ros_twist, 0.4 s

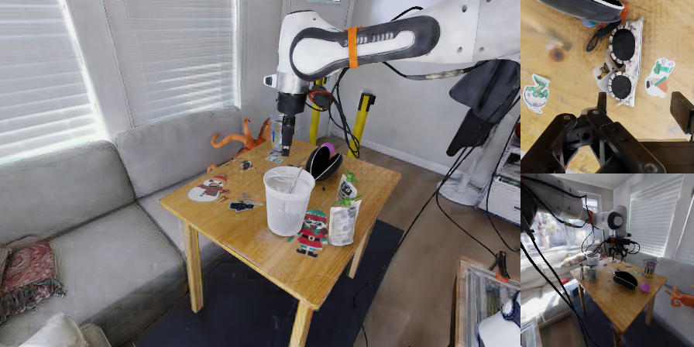R 664 -23 114, 0 4 -100, -46 89 4, 63. Camera 348 604 468, 46 -71 -53, -83 -55 2

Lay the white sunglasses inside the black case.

twist: {linear: {x: 0.001, y: -0.001, z: -0.035}, angular: {x: 0.00, y: 0.00, z: -0.04}}
gripper: {position: 0.062}
